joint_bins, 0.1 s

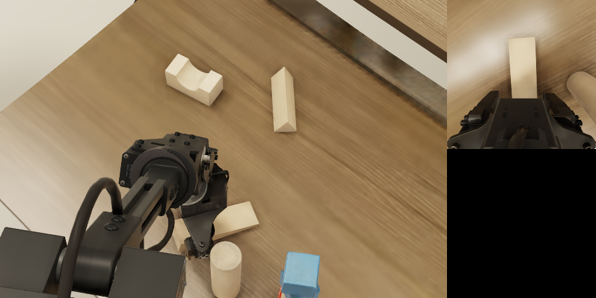R joints 33 14 34 3 43 61, 234 145 20, 1 0 -100, -51 -86 -1, 50. Camera 37 -85 749, 35 32 -88, 68 -73 0

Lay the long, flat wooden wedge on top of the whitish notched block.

128 129 128 128 128 128 235
